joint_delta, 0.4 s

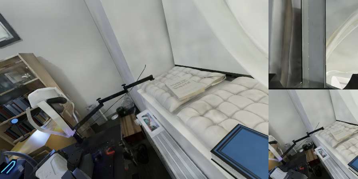R joints -42 166 114 49 -77 -94, 573 -302 81, 82 57 -1, 2 0 100, 42. Camera 392 -276 446, -1 90 -43, 91 -17 -37

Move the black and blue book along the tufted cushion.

R499501499494494501462
